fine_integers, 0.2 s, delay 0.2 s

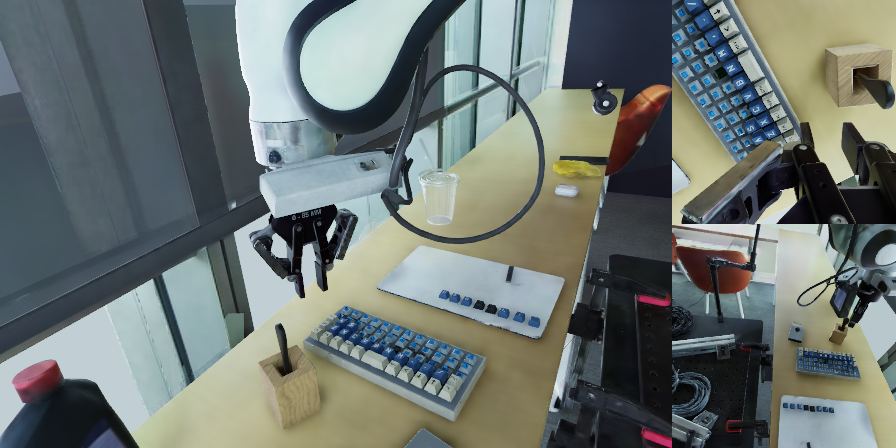R 659 222 166, 2 0 -100, 49 87 1, 28. Camera 352 557 450, 56 -72 -41, -81 -57 -9
65852,22208,16615,7939,30157,43,2835

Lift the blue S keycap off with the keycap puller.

66685,25815,16393,6426,30703,-32,2830
